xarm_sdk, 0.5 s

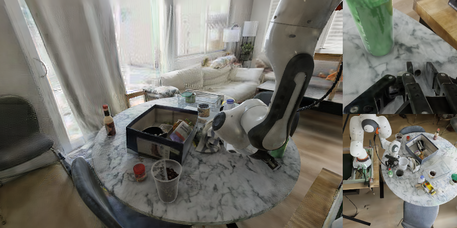R 268 -124 15, -40 -65 -64, -86 51 1, 25. Camera 117 507 506, 71 -54 -45, -61 -79 -3
arm.set_servo_cartesian([268.2, -123.8, 14.6, 179.5, -49.9, -120.5])
arm.set_gripper_position(245)

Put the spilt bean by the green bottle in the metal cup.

arm.set_servo_cartesian([269.3, -118.4, 28.5, 180.6, -48.9, -121.7])
arm.set_gripper_position(0)
